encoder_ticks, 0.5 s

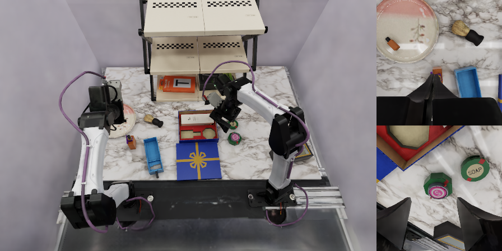R joints 28 111 95 -69 -5 -27, 310 -137 102, 2 12 -99, 83 -56 -6, 65. L joints 5 63 64 -46 4 2, 289 324 215, 70 1 -71, 3 -100 1, 0. Camera -179 54 929, 51 -1 -86, -1 -100 0
2371,3308,3123,1259,1987,1742,65,2106,2761,2781,1519,2092,2066,0

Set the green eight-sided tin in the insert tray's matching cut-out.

2356,3256,2999,1285,2054,1815,64,2106,2761,2781,1519,2092,2066,0
